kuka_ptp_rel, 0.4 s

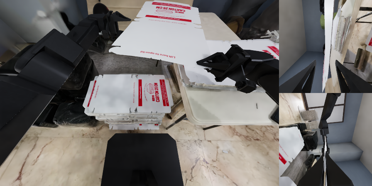R joints -19 58 21 -114 24 16 -56, 443 -172 208, 3 100 2, 9 -2 100, 2. L joints 64 -19 -46 42 -41 -7 83, 714 78 194, -9 -100 0, -7 1 -100, 52. Torso joints 138. Base. Camera 217 26 409, 50 0 -87, 0 -100 1

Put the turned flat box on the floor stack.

R: GRIP(0.0)
L: PTP_REL {A1 -0.02, A2 0.00, A3 -0.11, A4 0.14, A5 -0.19, A6 -0.07, A7 -0.40}
L: GRIP(13.0)
